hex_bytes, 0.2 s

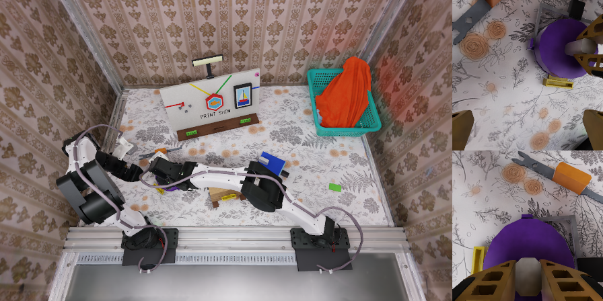R -259 895 403, -48 76 43, 67 0 74, 18. L -375 846 395, 41 90 13, 82 -30 -49, 93. Camera 949, -2 87 49, 100 3 0

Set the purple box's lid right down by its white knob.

7FD8097FE800800800F2F800800800800800800001
